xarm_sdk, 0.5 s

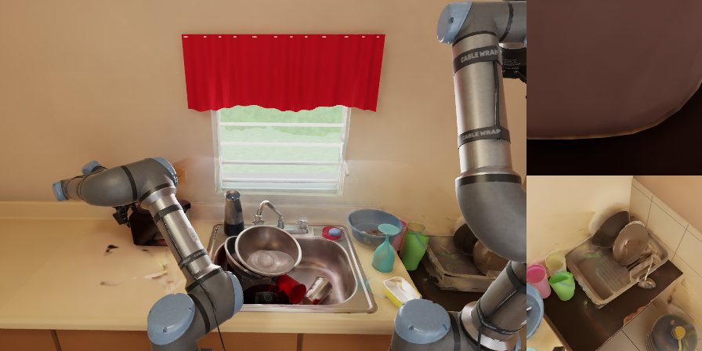R 289 -558 712, 43 -37 -82, -65 -76 0, 87. L 701 679 68, 18 -39 -90, -98 2 -20, 87. Camera -640 66 875, 92 2 -40, 2 -100 0
right.set_servo_cartesian([289.3, -558.2, 712.1, 179.7, -34.9, -40.2])
right.set_gripper_position(845)
left.set_servo_cartesian([701.2, 679.3, 67.7, -167.3, -22.0, -96.0])
left.set_gripper_position(844)

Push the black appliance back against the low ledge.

right.set_servo_cartesian([289.4, -558.2, 712.0, 179.7, -34.8, -40.2])
right.set_gripper_position(847)
left.set_servo_cartesian([701.7, 665.3, 69.4, -167.3, -22.1, -96.2])
left.set_gripper_position(846)
